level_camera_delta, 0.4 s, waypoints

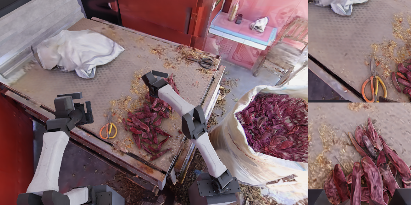R 1 888 662, 15 74 66, 96 5 -27, 34. L -357 756 429, -7 69 72, 99 -2 11, 73. Camera 971, -2 82 57, 100 3 0

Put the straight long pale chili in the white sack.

R500530535511503497501 L500500500500500500500
